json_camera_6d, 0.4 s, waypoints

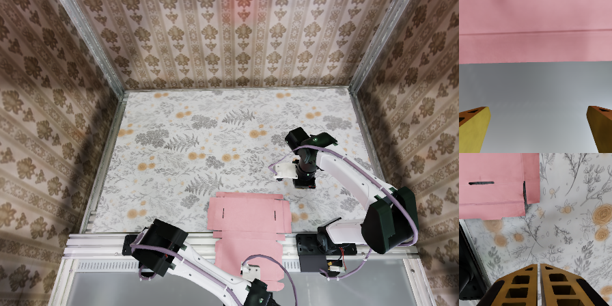R 245 107 885, 4 52 85, 8 -85 51, 0. L 55 455 769, 1 50 86, 100 6 -4, 86. Camera 946, -3 -50 -86
{"right": {"position": [0.245, 0.107, 0.885], "rotation": [-0.996, -0.052, 0.076, 0.084, -0.854, 0.513], "gripper": 0.000}, "left": {"position": [0.055, 0.455, 0.769], "rotation": [0.070, -0.863, 0.501, 0.998, 0.056, -0.042], "gripper": 0.086}}

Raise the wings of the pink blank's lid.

{"right": {"position": [0.245, 0.107, 0.885], "rotation": [-0.996, -0.052, 0.076, 0.084, -0.854, 0.513], "gripper": 0.000}, "left": {"position": [0.059, 0.457, 0.799], "rotation": [0.050, -0.864, 0.500, 0.999, 0.038, -0.034], "gripper": 0.085}}
